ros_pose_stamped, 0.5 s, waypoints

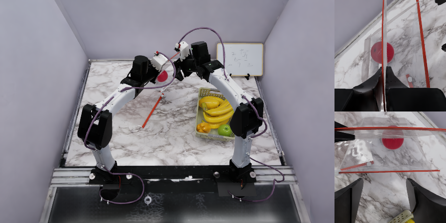R 482 -34 228, 58 60 -55, 74 -67 4, 71. L 488 74 210, 76 -55 -36, -64 -73 -24, 2. Camera -163 41 951, 49 -1 -87, -1 -100 1
right_pose: {position: {x: 0.4817, y: -0.0342, z: 0.2277}, orientation: {x: -0.802, y: -0.365, z: -0.440, w: 0.177}}
right_gripper: {position: 0.0714}
left_pose: {position: {x: 0.4878, y: 0.0741, z: 0.2099}, orientation: {x: 0.745, y: -0.354, z: 0.556, w: 0.102}}
left_gripper: {position: 0.0019}

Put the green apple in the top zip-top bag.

right_pose: {position: {x: 0.3166, y: -0.1857, z: 0.1580}, orientation: {x: -0.949, y: -0.241, z: -0.203, w: -0.009}}
right_gripper: {position: 0.0837}
left_pose: {position: {x: 0.4879, y: 0.0742, z: 0.2099}, orientation: {x: 0.745, y: -0.354, z: 0.556, w: 0.102}}
left_gripper: {position: 0.0000}
